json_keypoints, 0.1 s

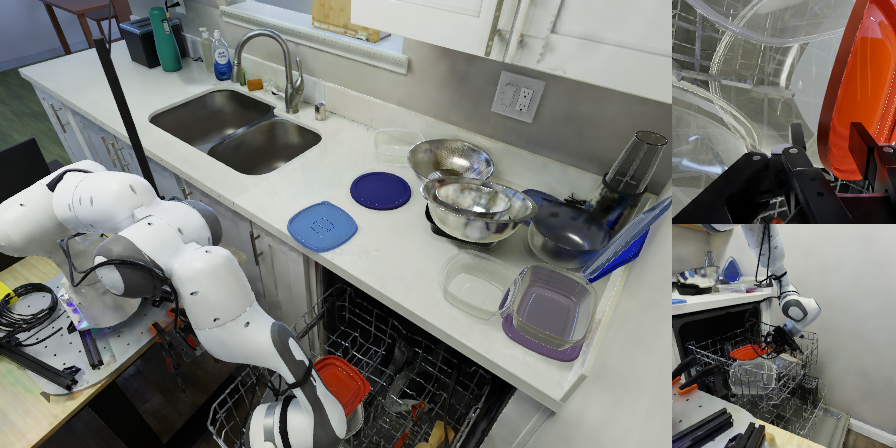R 586 118 -253, -18 68 -71, -17 69 70, 35. Camera 838 -208 776, -42 61 -67, 83 56 0
{"arm": {"points": [607.3, 36.8, -167.7, 590.9, 99.4, -272.4, 581.4, 137.4, -233.7]}}

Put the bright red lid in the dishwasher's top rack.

{"arm": {"points": [614.0, 16.1, -139.3, 597.8, 78.2, -244.8, 587.6, 118.4, -203.3]}}
